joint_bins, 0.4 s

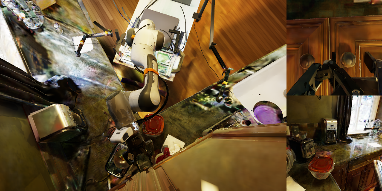R joints 19 14 -7 -70 47 138 -51, 766 258 596, 65 64 -41, -70 72 1, 52. Camera 650 207 1396, -21 -8 -97, -34 94 0

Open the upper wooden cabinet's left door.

128 128 128 127 128 130 127 156
